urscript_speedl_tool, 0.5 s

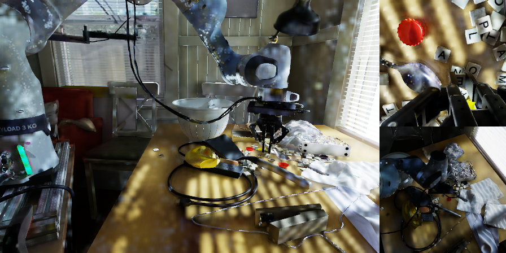R 273 288 748, 1 100 0, -91 1 42, 17. Camera 315, 0 27 96, 100 -1 0

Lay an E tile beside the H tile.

speedl(in_tool([0.000, 0.000, -0.029, 0.00, 0.00, 0.00]), a=5)
rq_move(254)
